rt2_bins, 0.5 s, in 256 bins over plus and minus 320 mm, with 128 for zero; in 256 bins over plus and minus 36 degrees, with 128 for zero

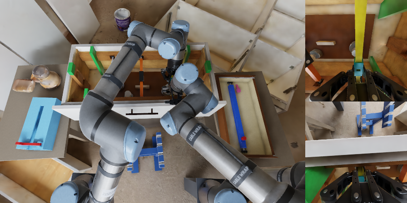R 511 -107 703, 20 3 -98, -6 100 2, 18. L 570 -103 703, -38 -1 -93, 6 -100 -2, 28. Camera 148 6 1476, 37 -1 -93, 4 -100 2

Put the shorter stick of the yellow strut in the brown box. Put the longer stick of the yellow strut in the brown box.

0 128 128 128 128 127 128 254 133 128 128 128 128 128 254
